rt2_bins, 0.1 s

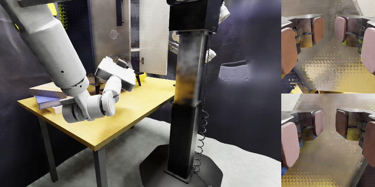R 307 -262 380, 49 79 36, 66 -61 43, 29. L 302 249 289, 61 -77 19, -61 -61 -50, 28. Camera -267 849 362, 56 -77 -31, -81 -59 0

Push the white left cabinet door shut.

0 129 133 128 130 130 126 178 129 124 128 128 128 128 181
